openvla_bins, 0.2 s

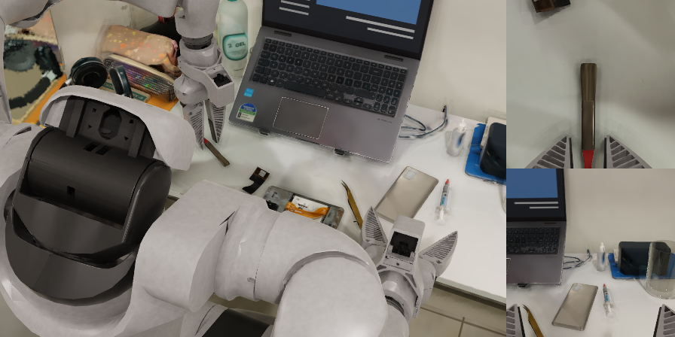R 244 89 1065, 34 -38 86, 93 27 -25, 119. L -95 -62 1444, 3 73 69, -83 40 -39, 28. Camera 1009, 0 -70 -72

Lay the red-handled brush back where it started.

128 128 128 128 128 128 252 127 120 119 128 127 128 64
